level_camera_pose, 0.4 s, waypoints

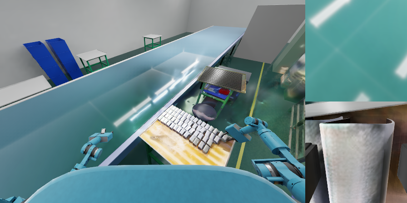R 628 870 456, -20 95 24, 63 31 -72, 50. L -417 809 477, -1 68 74, 100 0 1, 72. Base. Camera 905, -2 68 73, 100 3 0
R657718364480595524563531428050 L396702369499568574600500501072 B500500500

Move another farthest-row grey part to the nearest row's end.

R657718364480595523563531429044 L396702369499567574600500501072 B500500499
